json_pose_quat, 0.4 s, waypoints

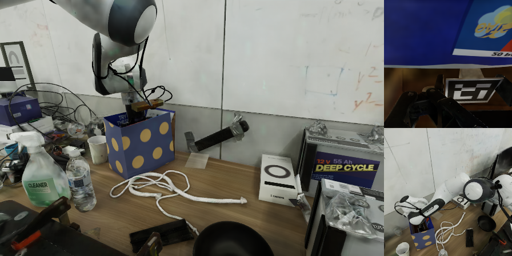R 644 289 108, -6 -15 -99, -97 23 2, 66. Camera 22 -267 468, 84 42 -35, 44 -90 -2
{"arm": {"position": [0.644, 0.289, 0.108], "rotation": [0.072, 0.617, -0.782, 0.042], "gripper": 0.066}}

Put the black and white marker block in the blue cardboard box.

{"arm": {"position": [0.650, 0.295, 0.069], "rotation": [0.057, 0.604, -0.794, 0.040], "gripper": 0.025}}
